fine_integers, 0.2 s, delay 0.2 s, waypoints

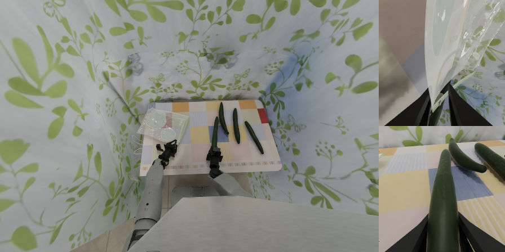R 422 -114 36, 92 -13 -38, -15 -99 -1, 37. L 471 158 49, 82 -45 -35, 42 5 91, 24. Base. Camera 161 58 961, 43 0 -90, -3 -100 -1
42223,-11428,3649,25412,-2034,17068,3653,47085,15839,4908,15547,12092,5422,2370,0,0,0

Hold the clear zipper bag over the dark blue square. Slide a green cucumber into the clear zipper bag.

39838,-12950,7633,25806,-927,17536,0,45962,14921,4448,15975,11253,4740,0,-5,-1,-1
